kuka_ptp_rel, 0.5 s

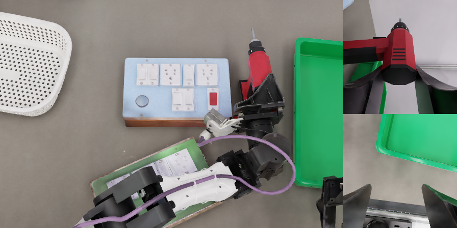R joints -28 37 41 -57 -23 -29, 171 -340 147, 65 8 -75, 13 -99 0, 81. L joints -64 155 117 40 -72 -88, 420 -214 136, 99 14 0, 0 0 100, 44. Camera -4 0 962, 39 -1 -92, 1 -100 2

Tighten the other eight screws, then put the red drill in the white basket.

R: GRIP(80.5)
L: PTP_REL {A1 0.33, A2 -5.76, A3 -0.03, A4 -6.65, A5 3.21, A6 4.88}
L: GRIP(0.0)
